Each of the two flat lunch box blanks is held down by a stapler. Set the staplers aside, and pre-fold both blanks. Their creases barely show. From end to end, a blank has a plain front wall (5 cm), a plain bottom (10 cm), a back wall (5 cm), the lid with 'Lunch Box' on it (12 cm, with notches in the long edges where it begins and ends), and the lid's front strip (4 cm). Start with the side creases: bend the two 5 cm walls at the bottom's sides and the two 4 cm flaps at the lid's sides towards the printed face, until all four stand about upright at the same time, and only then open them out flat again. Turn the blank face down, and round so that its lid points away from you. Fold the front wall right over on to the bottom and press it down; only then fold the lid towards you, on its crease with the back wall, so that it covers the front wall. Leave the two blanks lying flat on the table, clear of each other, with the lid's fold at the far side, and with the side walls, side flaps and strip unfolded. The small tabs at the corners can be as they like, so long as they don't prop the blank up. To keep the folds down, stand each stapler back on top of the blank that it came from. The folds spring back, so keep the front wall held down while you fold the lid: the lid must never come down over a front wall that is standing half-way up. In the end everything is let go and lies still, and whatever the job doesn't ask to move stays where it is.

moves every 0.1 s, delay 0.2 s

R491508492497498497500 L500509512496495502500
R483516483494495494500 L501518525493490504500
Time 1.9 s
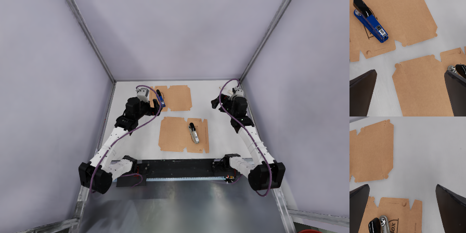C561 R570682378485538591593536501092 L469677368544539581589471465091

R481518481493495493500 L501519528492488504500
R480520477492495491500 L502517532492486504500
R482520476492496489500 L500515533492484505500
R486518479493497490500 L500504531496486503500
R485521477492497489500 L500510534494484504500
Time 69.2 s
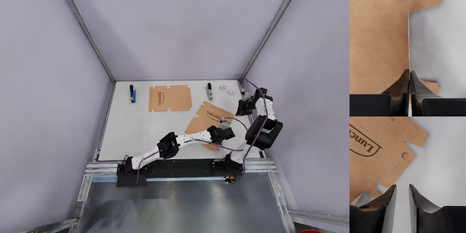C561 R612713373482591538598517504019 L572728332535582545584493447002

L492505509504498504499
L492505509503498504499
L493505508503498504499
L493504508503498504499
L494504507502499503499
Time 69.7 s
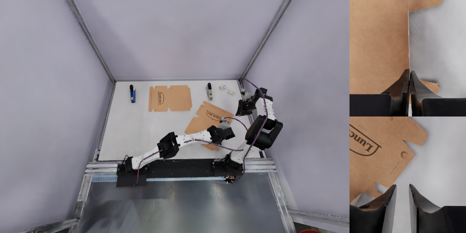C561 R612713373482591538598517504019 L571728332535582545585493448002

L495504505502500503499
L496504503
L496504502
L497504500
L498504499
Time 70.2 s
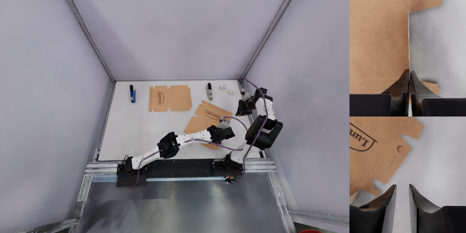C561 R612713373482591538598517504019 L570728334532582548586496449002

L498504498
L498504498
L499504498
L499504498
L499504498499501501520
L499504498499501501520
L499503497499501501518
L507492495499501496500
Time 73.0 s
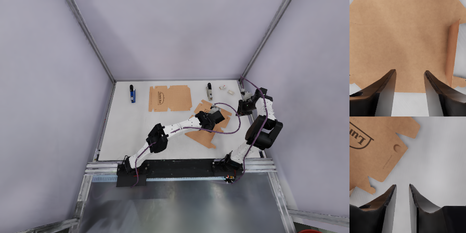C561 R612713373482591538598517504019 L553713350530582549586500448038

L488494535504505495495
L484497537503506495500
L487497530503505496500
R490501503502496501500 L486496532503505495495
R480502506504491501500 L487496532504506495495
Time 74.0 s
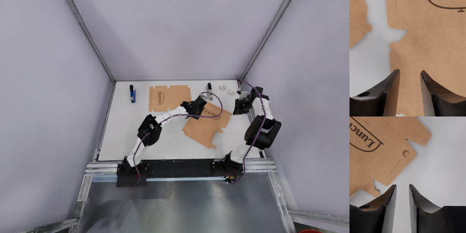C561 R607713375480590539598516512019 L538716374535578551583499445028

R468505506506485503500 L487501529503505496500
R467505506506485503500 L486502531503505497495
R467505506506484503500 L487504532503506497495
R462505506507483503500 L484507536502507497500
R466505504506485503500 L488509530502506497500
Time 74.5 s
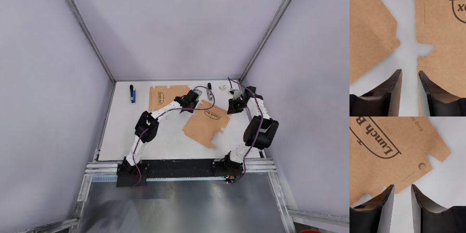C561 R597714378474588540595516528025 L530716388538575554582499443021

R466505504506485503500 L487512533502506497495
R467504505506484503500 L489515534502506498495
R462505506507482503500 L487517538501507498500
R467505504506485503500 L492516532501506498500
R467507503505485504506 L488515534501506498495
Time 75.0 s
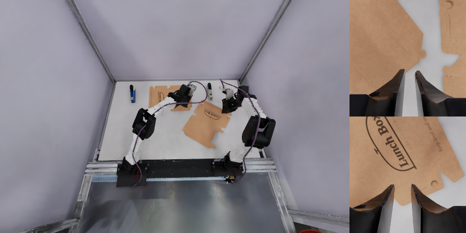C561 R588715381468586540590514542025 L523715399541573555581499441015

R467509503505484504506 L487515534502506497495
R462509504505482504500 L487514538502507497500
R466510503504484503500 L489515531501506497500
R466513503503484503500 L487516533501506498500
R466515504503484503500 L487517532501507498500
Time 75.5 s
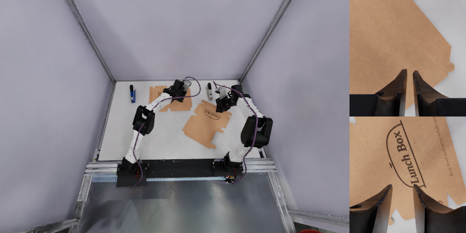C561 R578714384461582541581510557030 L516717412543571556579500439009

R462516505503483504500 L486517536501508498500
R467513504503485504500 L487519527499507498500
R465511506504484504500 L483523526498506499491
R463509508505482504500 L483525525497507499491
R460509509506481504500 L486522526498507499500
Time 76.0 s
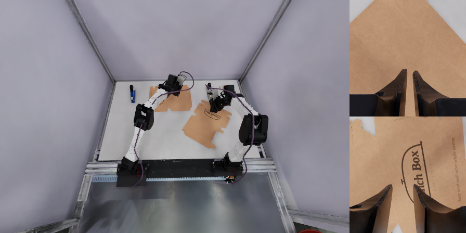C561 R566716385453580537570508571030 L508718428547566559578501437007

R453508511507478504506 L489530518497506499500
R450506513508477504506 L490540508495505500500
R458505512507480504500 L496538499494505500500
R455506512508479504500 L502538497495505500500
R455507510508478504500 L504538496496505499500
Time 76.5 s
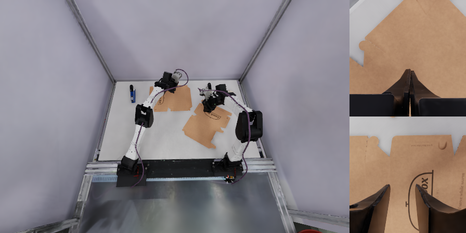C561 R553718388446578531553504585036 L501722438549564559576502435000

R460506509507481504500 L504534497497504499500
R455507509507479504500 L504534497497504499500
R453507508507478504500 L504528499499503498500
R459506508506480504500 L505524501500503498500
R455508505505479504506 L504527499499503498500
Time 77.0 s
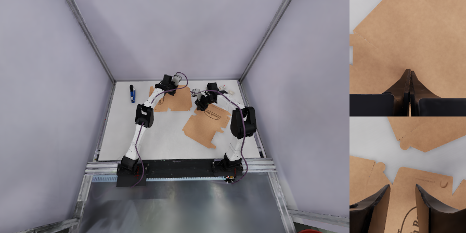C561 R540719393439575525535497594036 L501729437549567557575501434000

R454509504505477504506 L504522500499503498500
R461509502503480503500 L504521500499503498500
R461512498502479503500 L504519499499503498500
R465514494501480502500 L504520498498503499500
R471514494500482502500 L503520497498503499500
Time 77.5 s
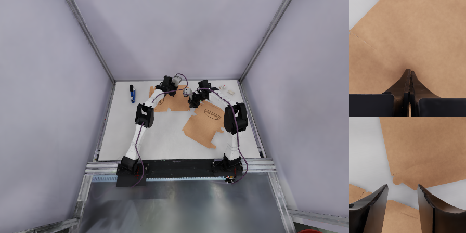C561 R527719399434572520515487598042 L501732437549566557575501434000

R477519492499487502500 L503518498498503499500
R484523489497491502500 L503519498498503499500
R488525490496494502500 L503518498498503499500
R489523490496495503500 L502515498498502499500
R489523491496495503500 L500510498
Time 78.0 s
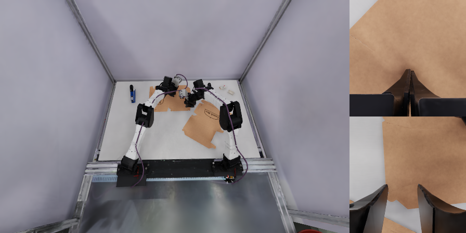C561 R519721400432572513501483598042 L502733438550565557575501433000

R489522490497495503500 L498510497
R490524489496495503500 L497510496497500501500
R490526489496496503500 L497509496497500502500
R491528488495496503500 L497509496497499502500
R491527487495496502500 L497509496497499502500
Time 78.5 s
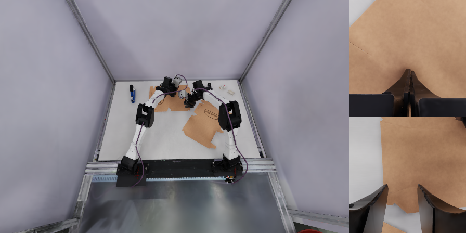C561 R519724401432572513500482598042 L503734438553564556573500432000

R491522488496496502500 L497509496497499502500
R492519488496496502500 L497509496497499502500
R492517487496496502500 L497508496497499502500
R492517487496496502500 L497508496497499502500
R492518486495496502500 L497508496497499502500
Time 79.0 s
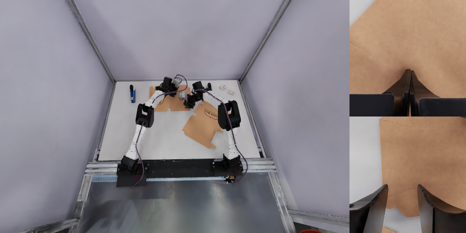C561 R518727401431572513500482598042 L503734438553564556573500432000

R493516488496496502500 L497508496497499502500
R495510492497497502500 L497508496497499502500
R498503497 L497508496497499502500
R499498500 L497508496497499502500
R500497501 L497508496497499502500
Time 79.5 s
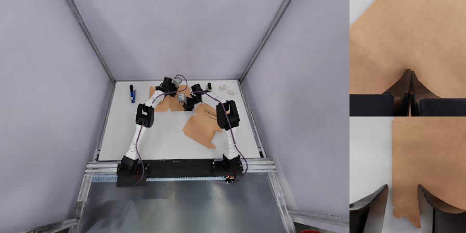C561 R517732398430571507497486599042 L503735438553564556573500432000

R501498501 L497508496497499502500
R501498501 L497508496497499502500
R501498501 L497508496497499502500
R502498501 L497508496497499502500
R502498501 L497508496497499502500
R501498501 L497508496497499502500
R501499501 L497508496497499502500
R501499501 L497508496497499502500
L497508496497499502500
L497508496497499502500
R501499501 L497508496497499502500
R501499501 L497508496497499502500
R501499501 L497508496497499502500
L497508496497499502500
L497508496497499502500
R501504500 L497509496497499502500
R501508501 L497510496497499502500
R501509500 L497510496497499502500
R501510501 L497511496497499502500
R501512500 L497513496497499502500
R501514500 L497513496497499502500
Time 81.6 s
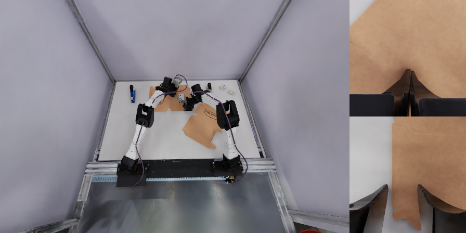C561 R516731398429570507496486599042 L503735438553564556573500432000

R501516500 L497512496497499502500
R501515503 L497513496497499502500
R501514506 L497513496497499502500
R501513506 L497513496497499502500
R500509506 L497513496497499502500
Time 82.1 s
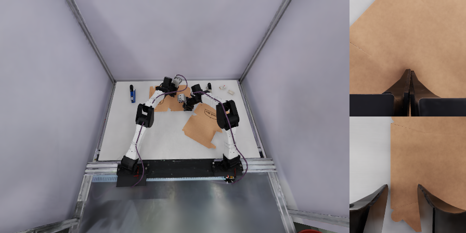C561 R516733398429570508496485599042 L503735438553564556573500432000

R499503506 L497513496497499502500
R499504504 L497512496497499502500
R499504504 L497513496497499502500
R500504504 L497513496497499502500
R500504503 L497513496497499502500
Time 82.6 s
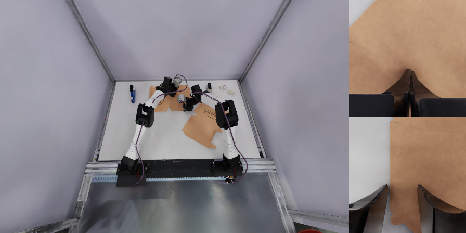C561 R516734399429570507496486599042 L503735438553564556573500432000

R500504502 L497513496497499502500
R501504500 L497513496497499502500
R501504500 L497513496497499502500
R501503500 L497513496497499502500
R501503500 L497512496497499502500
R501503500 L497513496497499502500
R501503500 L497513496497499502500
R501503500 L497512496497499502500
R501503500 L497513496497499502500
R501503500 L497513496497499502500
R501503500 L497513496497499502500
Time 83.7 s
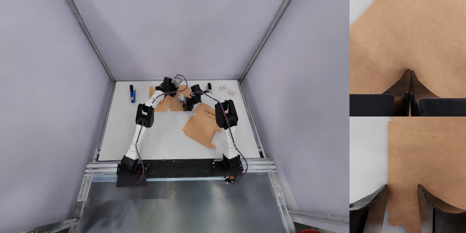C561 R515734399429570507496486599042 L503735438553564556573500432000

R500503502 L497513496497499502500
R499503505 L497513496497499502500
R499502507 L497513496497499502500
R499502509 L497513496497499502500
R499499508 L497513495497500502500
R499497508 L498513495496500501500
R499495507503501499500 L498513494496500501500
R498493508503501499500 L498513494496500501500
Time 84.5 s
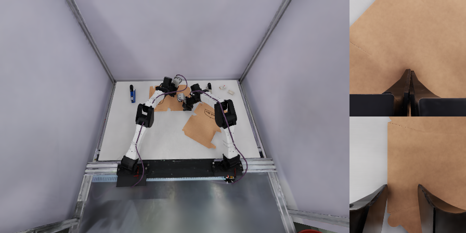C561 R515735400429570505496488599043 L503734439553563557573501432000

R499490509503501499500 L498513494496500501500
R499487509503501499500 L498513494496500501500
R500484510504501499500 L498513494496500501500
R499482510505501499500 L498513494496500501500
R499479510505501500500 L498513494496500501500
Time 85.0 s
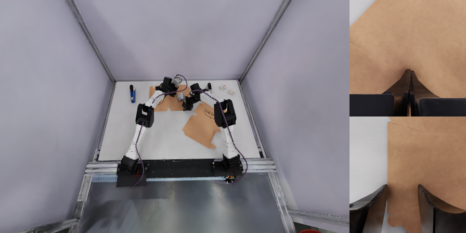C561 R515735400429570503495490599043 L503734439553563557573501432000

R499477510505501500500 L498513494496500502500
R501476503511501501500 L498513494496500502500
R502477497515501501500 L498513494496500502500
R503477494517501501500 L498513494496500502500
R502476494522501501500 L498513494496500502500
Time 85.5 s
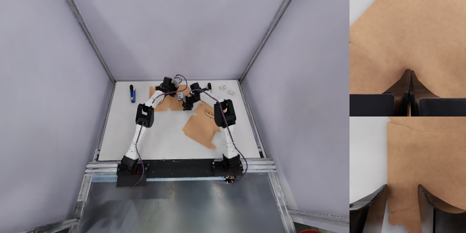C561 R516734400430571504496490599043 L503734439553563557573501432000

R498478496526500502500 L498513494496500501500
R495479498523500502500 L498513494496500501500
R494481499522500502494 L498513494496500502500
R494483500522501502494 L498513493496500502500
R496484498521501502500 L498513494496500502500
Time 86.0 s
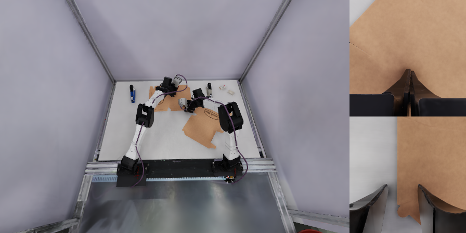C561 R518733397430568519496469595042 L503734439553563557573501432000

R496485496522501501500 L498513494496500502500
R496487495522501501500 L498513494496500501500
R496488494520501501500 L498513494496500501500
R496489495514501501500 L498513494496500502500
R496489497508501501500 L498513494496500502500
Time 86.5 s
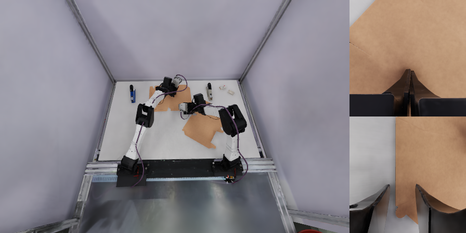C561 R517733396429561534496448585036 L503734439553563557573501432000

R498490496504501501500 L498513494496500501500
R498490496 L498513494496500501500
R498490495 L498513494496500502500
R498491495 L498513493496500502500
R498491495 L498513494496500502500
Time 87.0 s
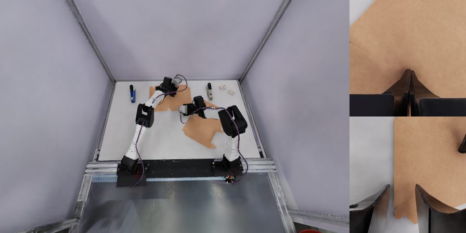C561 R517732396428558539496441580036 L503734439553563557573501432000

R498491496 L498513494496500501500
R498491499 L498513493496500502500
R499491501 L498513494496500502500
R500493501 L498513494496500502500
R500496501 L498513494496500501500
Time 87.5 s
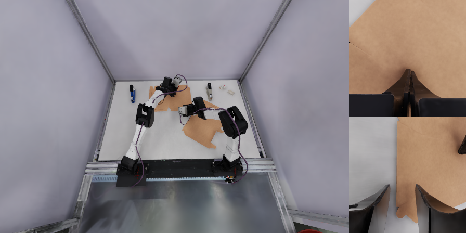C561 R517731395429558540496440580036 L503734439553563557573501432000

L498513494496500501500
L498513494496500502500
L498513494496500502500
L498513494496500501500
L498513494496500502500
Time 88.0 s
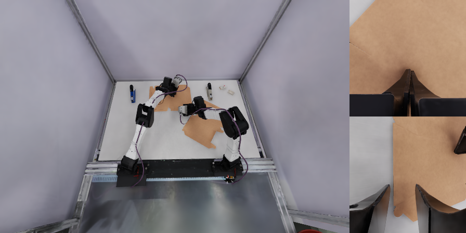C561 R517730395428557540497440580036 L503734439553563557573501432000

L498513494496500502500
L498504494496500502500
L498495495496500501500
L497487495496500501500
L496478495496500501500
L482476493495495502500
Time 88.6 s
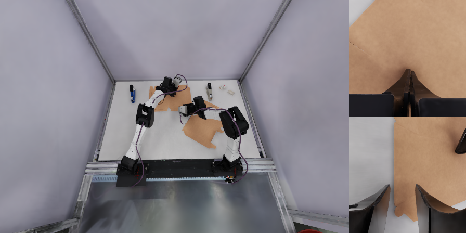C561 R517730395428557540497440580036 L503734439552563557573500432000

L469475493495489503500
L456474492496485503500
L446474490494481504500
L446473493496481504500
L447473496497480504500
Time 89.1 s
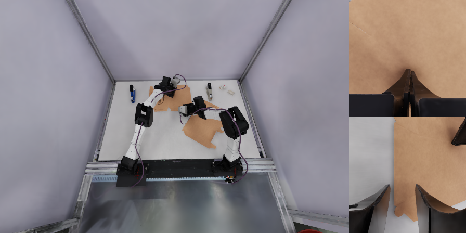C561 R517730395428557540497440580036 L497735434547571552577497436000

L448472495498480504500
L452472495498481504500
L452474495498481504500
L456476497499482504500
L465477498501485503500
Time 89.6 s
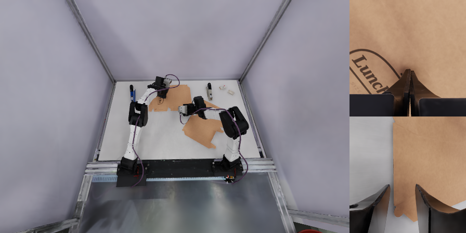C561 R517730395428557540497440580036 L481735430534579552587496450000

L475484500502489503500
L483489501503492502500
L488494503504494501500
L489494503504495502500
L489498503503495502500
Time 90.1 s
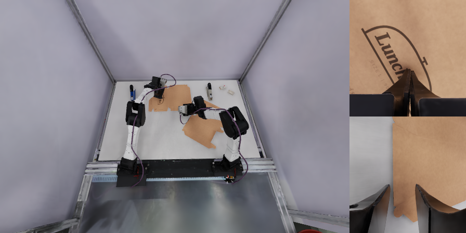C561 R516730395428557540497440580036 L472735428525582552592497461000

L489501503502495502500
L489503503502495502500
L489506503502495502500
L489508503502495502500
L489511503502495502500
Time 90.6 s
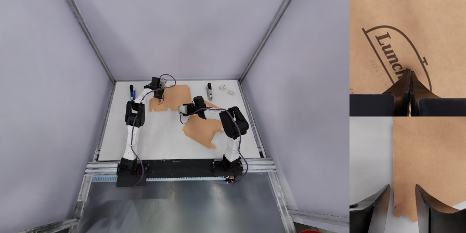C561 R516730395428557540497440580036 L471735428525581554592497462000

L489511503501496502500
L489511502500496502500
L489511501500496503500
L489511501500496503500
L489511501500496503500
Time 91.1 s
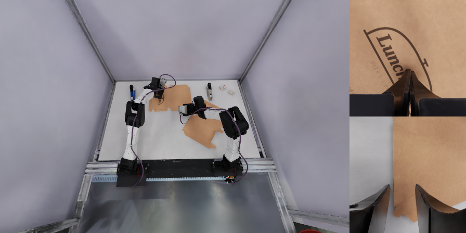C561 R516730395428557540497440580036 L471735429525579555593497462000

L489511501500496502500
L489511500499496503500
L489511500499496503500
L489511500499496503500
L489511500499496503500
R500491503498499499488 L489511500499496503500
R501481506496499499488 L489511500499496503500
R500483521494505501485 L489511500499496503500
R500491531491511502493 L489511500499496503500
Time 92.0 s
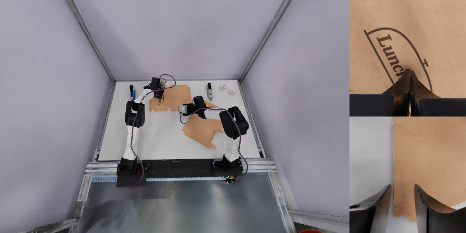C561 R516729395428557540497440580029 L471735429525579556593497462000

R502503526490512502495 L489511500499496503500
R504516528486516501493 L489511500499496503500
R506520529485519501493 L489511500499496503500
R506515530487518501495 L489511500499496503500
R506511535488520501495 L489511500499496503500
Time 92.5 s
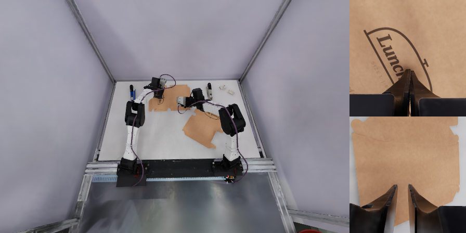C561 R514723406428556542504443582017 L471735429525579556593497462000

R507511537487522502500 L489511500499496503500
R507511534488520501500 L489511500499496503500
R508514531487520501494 L489511500499496503500
R509517526487519500495 L489511500499496503500
R508516523488518500500 L489511500499496503500
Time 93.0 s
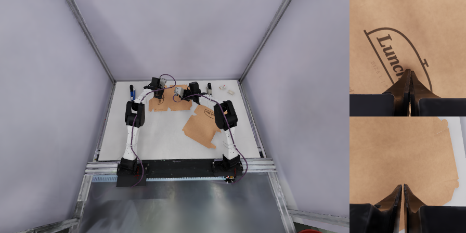C561 R512724422434557549522453585005 L471735429525579556593497462000

R509521514491514500500 L489511500499496503500
R509525505493510499500 L489511500499496503500
R509526500495507498500 L489511500499496503500
R508522501497506498500 L489511500499496503500
R507519501498505498500 L489511500499496503500
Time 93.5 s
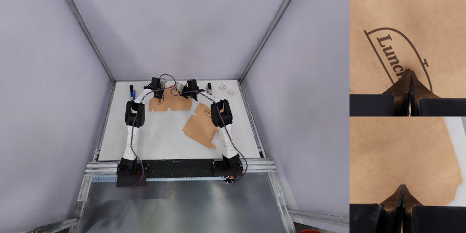C561 R513729430441561552536462585000 L471735429525579556593497462000

R506517501499504499500 L489511500499496503500
R506515502499504499500 L489511500499496503500
R506517502499504499500 L489511500499496503500
R506519501499504499500 L489511500499496503500
R505517501500504499500 L489511500499496503500
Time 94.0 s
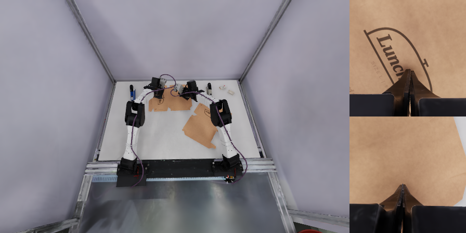C561 R513732430442563552537464586000 L471735429525579556593497462000

R505514501500504499500 L489511500499496503500
R505512500500504499500 L489511500499496503500
R506512500500504499500 L489511500499496503500
R506513500499504499500 L489511500499496503500
R507513499499504498500 L489511500499496503500
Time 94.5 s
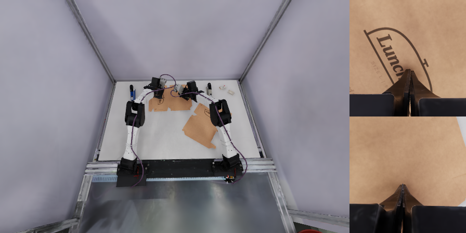C561 R513734430442562552537463585000 L471735429525579556593497462000

R505511499499503499500 L489511500499496503500
R504510498 L489511500499496503500
R505510497498502498500 L489511500499496503500
R504510496497501498500 L489511500499496503500
R504510495496501498500 L489511500499496503500
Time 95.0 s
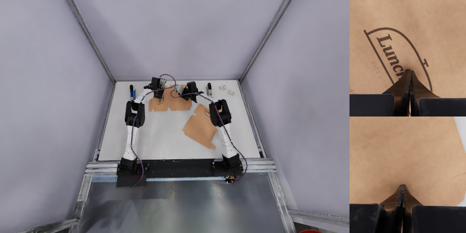C561 R513734431442561554539462584000 L471735429525579556593497462000

R504510495496501498500 L489511500499496503500
R504509495497501498500 L489511500499496503500
R504509495497500498500 L489511500499496503500
R504509495497500498500 L489511500499496503500
R497508485494503499500 L483511496498495501500
R490508476491506501500 L478510492497494500500
R484508467489509503500 L473509489495493499500
R480507460486510504500 L469508485493492498500
R481507463487506504500 L470508486493492500500
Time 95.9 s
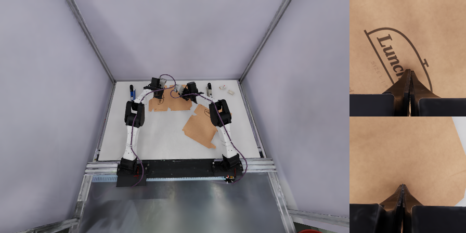C561 R513734431444560557543462582000 L471735429526578557593496462000

R477506462487504505500 L469507483492492500500
R477506462487503505500 L471507482492492501500
R476507460486503505500 L473507480491493501500
R477507465487500504500 L476507481492494501500
R478506466488499504500 L478506481492494501500
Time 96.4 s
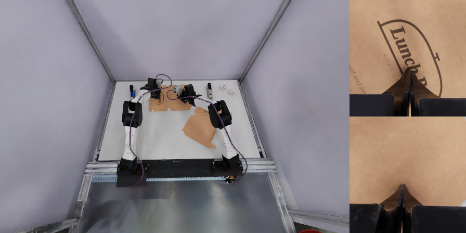C561 R511734425449561561554468578000 L467735428528577557594492466000

R480506468489499503500 L479506481492495502500
R481506467489498503500 L480506482492495502500
R480506467489498503500 L481505482492495502500
R480506468489498503500 L480505481491495501500
R481506468490497503500 L480505480491495501500
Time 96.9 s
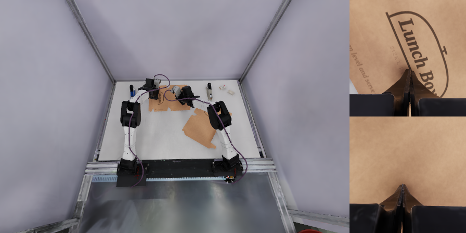C561 R508734421451562561560473576000 L464735427528578556594490468000

R480506468490497503500 L480505480491495501500
R482506470491496502500 L481505481492495502500
R483506473491495502500 L483505481492495502500
R485506475492495502500 L485505482492496503500
R486505476492494501500 L486505483492496503500
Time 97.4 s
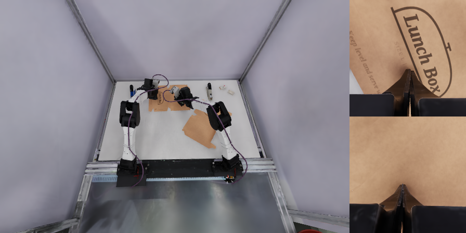C561 R506734418452563561563477574000 L462735426528578556594488470000

R486505476492494501500 L486504483493496503500
R486505476492494501500 L486504483493496503500
R486505476492494501500 L486504484493496503500
R486505476492494501500 L486505484493496503500
R486505476492494501500 L487504484493496503500
R489494482492494501514 L487504484493496503500
R493482487493494501509 L487504484493496503500
R494473491493494501514 L487504484493496503500
R496466495494493501505 L487504484493496503500
